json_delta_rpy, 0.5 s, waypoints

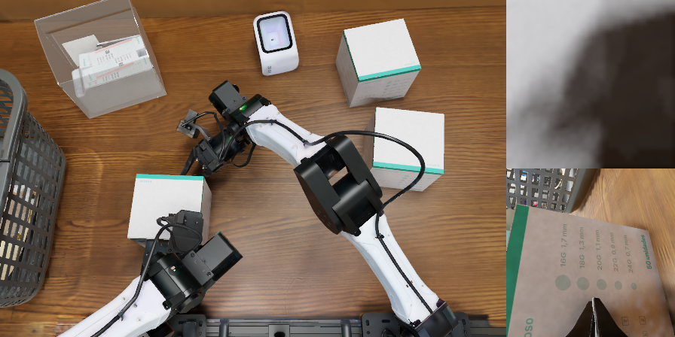R 306 197 71, -54 79 -27, 37 -7 -93, 0. L 155 217 72, 46 34 -82, -5 -91 -41, 70. Camera 30 24 915, 33 3 -94, -1 -100 -4

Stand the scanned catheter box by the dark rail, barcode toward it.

{"right": {"position": {"x": 22.7, "y": 6.9, "z": 19.7}, "rotation": {"roll": -1.3, "pitch": 3.8, "yaw": -0.8}}, "left": {"position": {"x": -18.6, "y": -6.2, "z": 7.1}, "rotation": {"roll": -3.4, "pitch": -2.1, "yaw": 1.6}, "grip": 0.70}}
